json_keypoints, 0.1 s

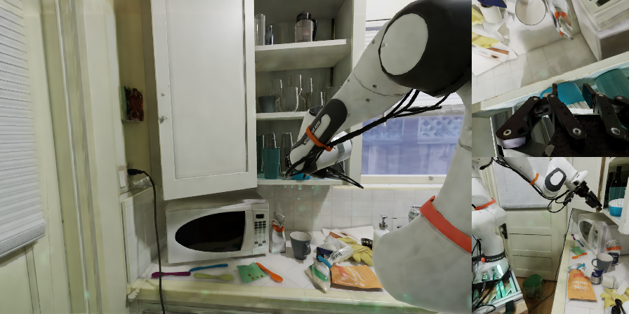R 558 -250 402, 61 -41 -67, 72 64 27, 44. Camera -74 448 563, 85 -52 -9, -53 -85 -2
{"arm": {"points": [484.8, -200.6, 482.5, 535.4, -270.4, 393.2, 581.4, -229.9, 410.3]}}

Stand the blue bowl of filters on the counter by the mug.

{"arm": {"points": [490.4, -207.4, 541.0, 520.8, -279.2, 444.3, 575.8, -250.8, 461.9]}}
